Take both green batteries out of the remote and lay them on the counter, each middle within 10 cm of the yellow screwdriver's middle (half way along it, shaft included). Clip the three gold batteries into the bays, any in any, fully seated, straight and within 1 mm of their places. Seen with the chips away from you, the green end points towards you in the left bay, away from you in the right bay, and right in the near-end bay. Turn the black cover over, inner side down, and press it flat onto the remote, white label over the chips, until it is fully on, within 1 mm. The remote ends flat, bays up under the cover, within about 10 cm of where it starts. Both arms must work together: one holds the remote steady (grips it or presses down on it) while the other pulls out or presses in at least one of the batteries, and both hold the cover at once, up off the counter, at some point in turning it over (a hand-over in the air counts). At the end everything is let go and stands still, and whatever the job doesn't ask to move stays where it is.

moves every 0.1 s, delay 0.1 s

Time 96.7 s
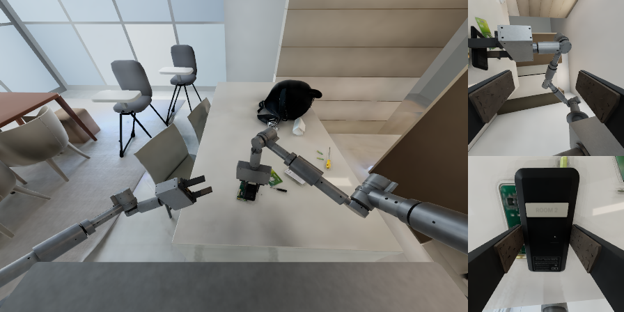C544 R522671368499600501597501476058e593606312 L475626344594478525480403491077e356614253 E500545

R496502501e493502496
R497502501e493503495
R498501500
hold
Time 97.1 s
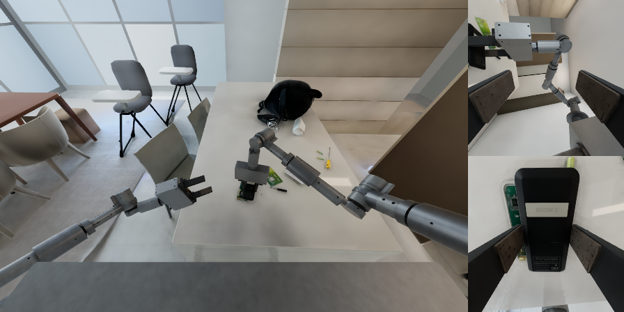C544 R520672369500600502597501476058e591606311 L475626344594478525480403491077e356614253 E500545

hold
hold
R494501501500501500490
R488501503
R485500503500501501490
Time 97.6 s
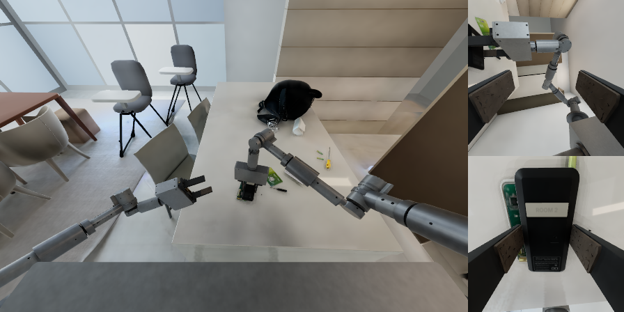C544 R520672368500600501597501475058e590606311 L475626344594478525480403491077e356614253 E500545

R486500503
R487501503
R492503502
R497505500e493503494
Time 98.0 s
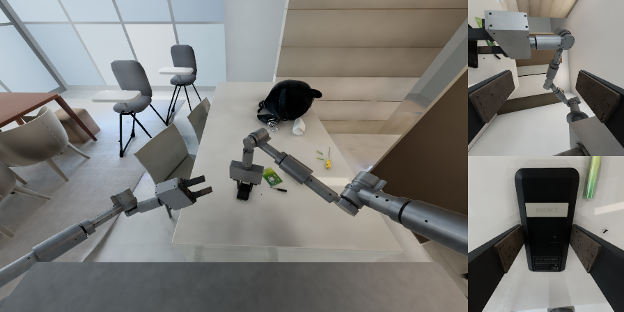C544 R514673370499600501597501475058e585604312 L475626344594478525480403491077e356614253 E500545

R501509499e494505492
R500511498
R501512499
R501511499
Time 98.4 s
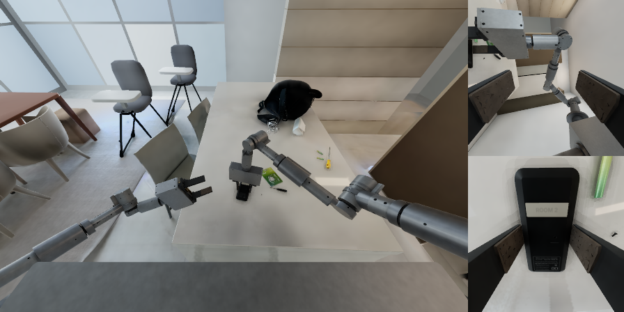C544 R513676370499600502597502475058e583605310 L475626344594478525480403491077e356614253 E500545

R500507499
hold
R500500501500501500514
R500498501500501500511
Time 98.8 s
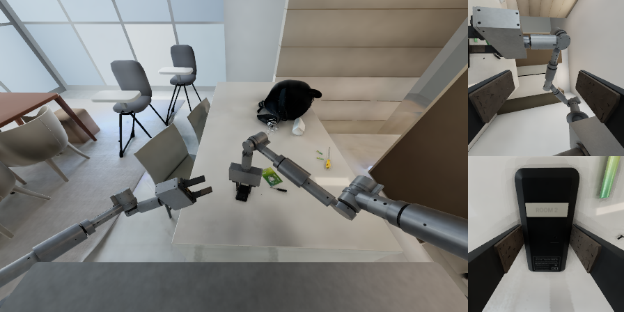C544 R513677370498600502597502475058e583605310 L475626344594478525480403491077e356614253 E500545

R499498500500500500506
Re497502497
hold
hold
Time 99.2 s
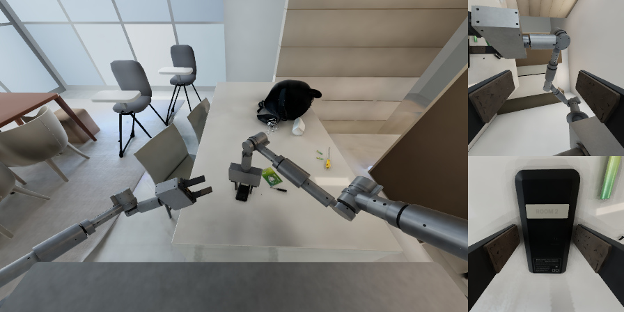C544 R513677371498600503597502474070e582605309 L475626344594478525480403491077e356614253 E500545

hold
R500494500
R501488500
R500486500
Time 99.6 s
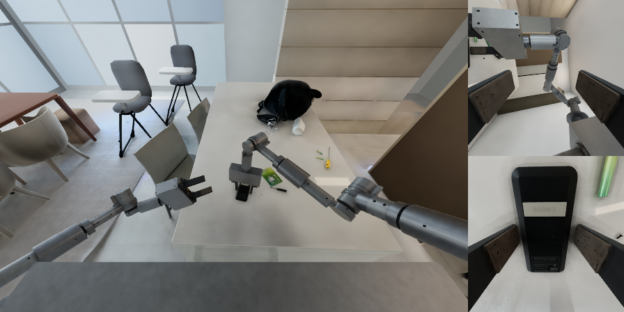C544 R513677370499600502597501474070e582606309 L475626344594478525480403491077e356614253 E500545

R500486500
R500488501
R500488501500500500507
R500486500500500500507e495500498
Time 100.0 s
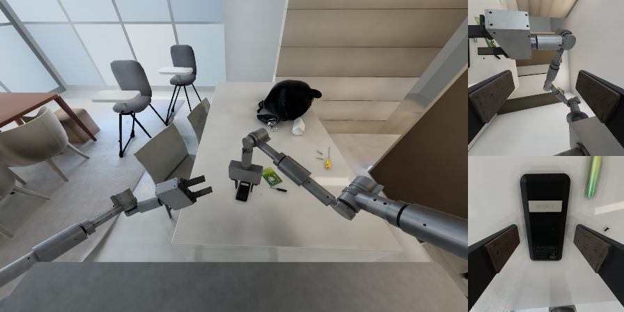C544 R513671370499600501597501474073e582605310 L475626344594478525480403491077e356614253 E500545

R500485501e494500497
R500486501
R499488499
R500494500
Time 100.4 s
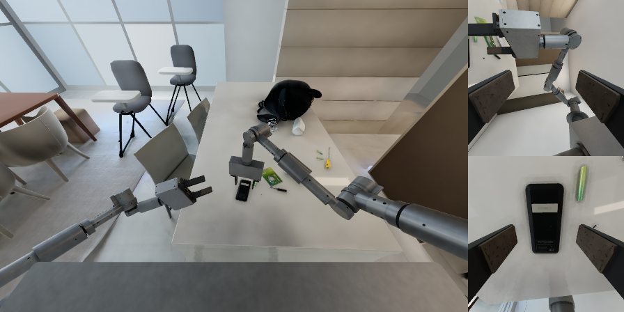C544 R513665370499600501597501474077e581605310 L475626344594478525480403491077e356614253 E500545

hold
hold
hold
hold
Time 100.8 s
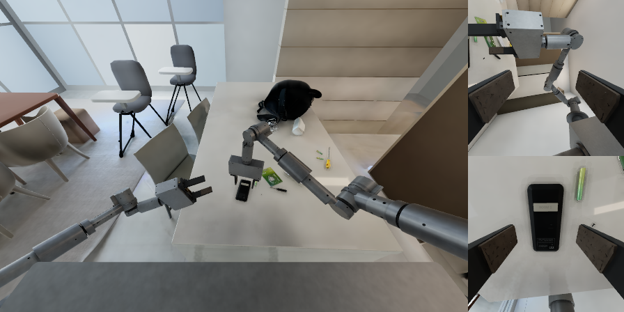C544 R513664370499600502597502474077e581604310 L475626344594478525480403491077e356614253 E500545

hold
hold
hold
hold
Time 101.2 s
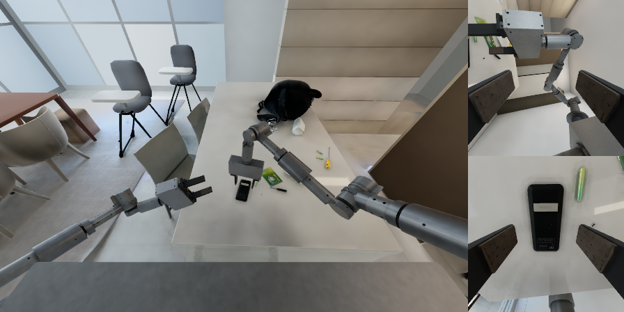C544 R513664370499600502597502474077e581604310 L475626344594478525480403491077e356614253 E500545

hold
hold
hold
hold
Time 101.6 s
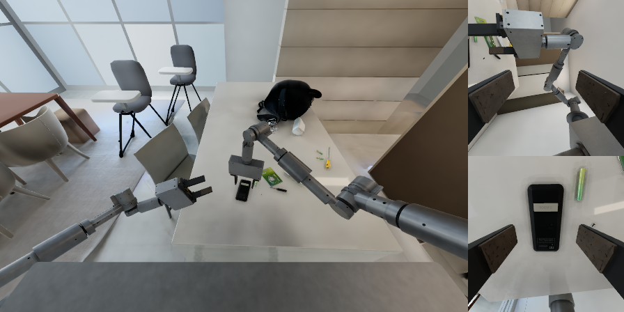C544 R513664370499600502597502474077e581604310 L475626344594478525480403491077e356614253 E500545

hold
hold
hold
hold
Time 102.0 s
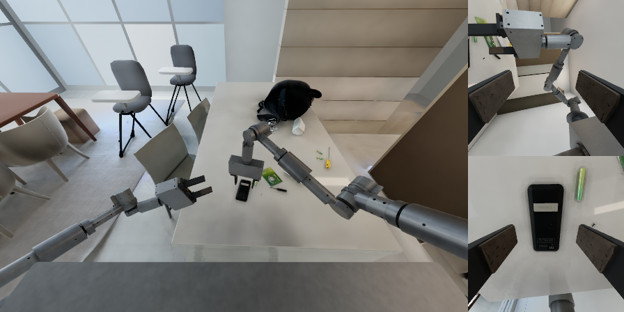C544 R513664370499600502597502474077e581604310 L475626344594478525480403491077e356614253 E500545

done
